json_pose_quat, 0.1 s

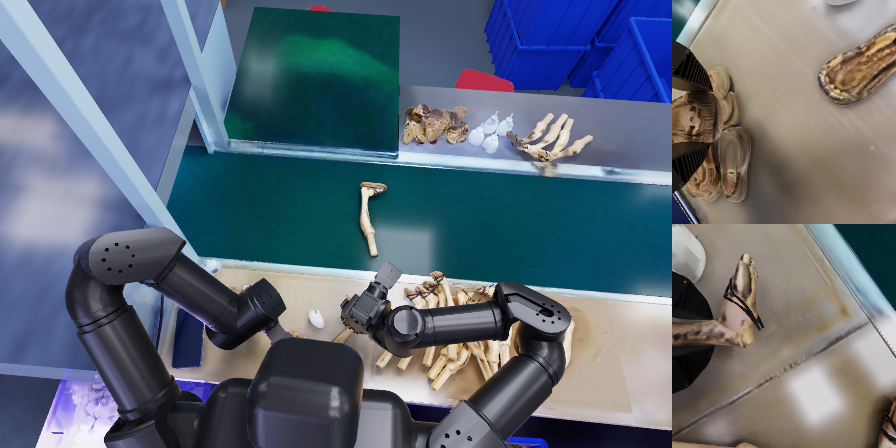R 291 -76 67, 9 10 -99, -52 -85 -14, 21. L 301 186 72, 24 24 -94, -71 71 0, 43. Camera -5 -37 1158, 47 2 -88, 8 -100 2
{"right": {"position": [0.291, -0.076, 0.067], "rotation": [0.062, -0.960, 0.270, -0.029], "gripper": 0.021}, "left": {"position": [0.301, 0.186, 0.072], "rotation": [0.162, -0.377, 0.910, 0.067], "gripper": 0.043}}

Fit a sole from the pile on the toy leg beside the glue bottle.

{"right": {"position": [0.290, -0.078, 0.075], "rotation": [0.105, -0.957, 0.265, -0.043], "gripper": 0.000}, "left": {"position": [0.319, 0.160, 0.091], "rotation": [0.144, -0.415, 0.898, 0.036], "gripper": 0.000}}
